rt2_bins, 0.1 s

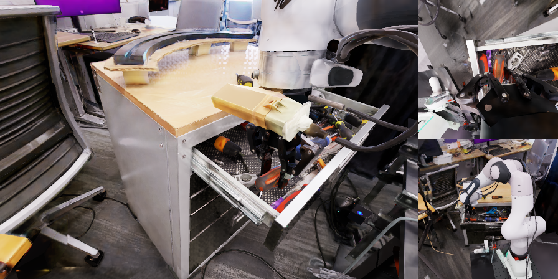R 419 313 -70, -18 5 -98, 96 -20 -19, 33. Camera 341 602 201, 52 -62 -59, -74 -67 6

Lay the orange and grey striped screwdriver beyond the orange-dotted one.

0 128 128 135 128 128 128 253
